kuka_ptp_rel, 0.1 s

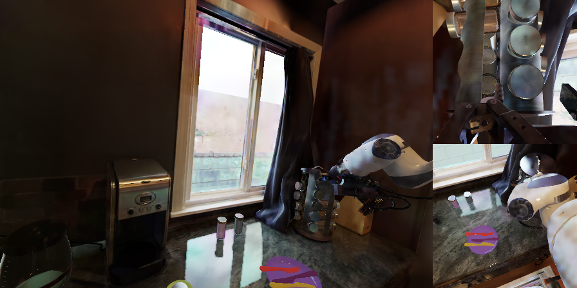R joints -5 -24 -33 -146 -128 173 116, 456 -274 314, 68 -47 -57, 57 82 0, 68. Camera 41 577 528, 86 -51 -10, -50 -86 8

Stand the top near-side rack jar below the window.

PTP_REL {A1 1.38, A2 0.94, A3 -1.17, A4 0.85, A5 -1.38, A6 -0.06, A7 1.59}
GRIP(67.5)
